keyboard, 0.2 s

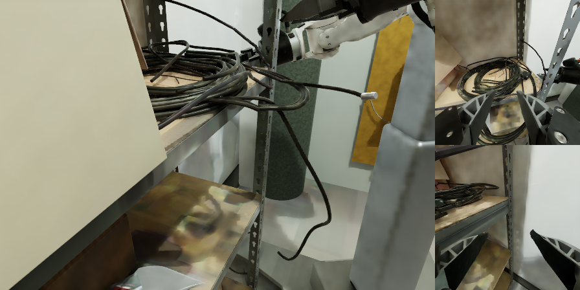R 33 204 822, -95 29 -9, -9 4 100, 78. L 117 54 508, -77 40 50, 58 10 81, 40. Camera 170, 0 46 89, 100 1 0

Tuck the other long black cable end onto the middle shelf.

L> d19 f2 s14 k3 e1 j3
